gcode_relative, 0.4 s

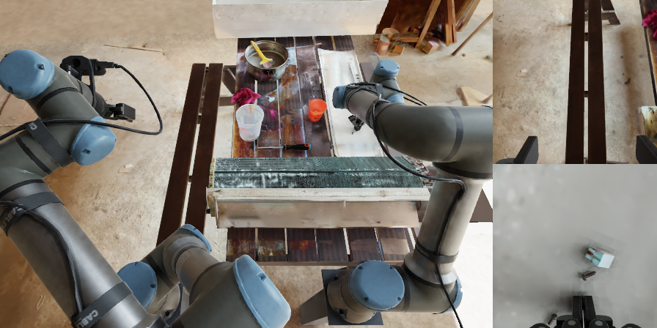R 656 -457 23, -1 0 -100, 33 -94 0, 5. L 378 364 416, 48 -1 -88, -1 -100 0, 87. Camera -122 24 997, 52 0 -85, -1 -100 0

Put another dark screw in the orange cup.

T1 G91 G1 X3.1 Y9.4 Z16.5 A0.0 B0.0 C0.0 S0.0
